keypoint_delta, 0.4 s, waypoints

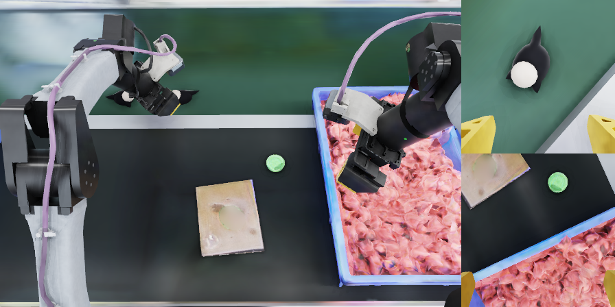R 197 506 307, -37 92 16, 42 1 91, 93. L -162 659 559, 36 86 37, 68 3 -73, 66. Camera 702, 0 86 52, 100 0 0

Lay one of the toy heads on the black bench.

R500500500500500500500500500 L502512527513493494511498504
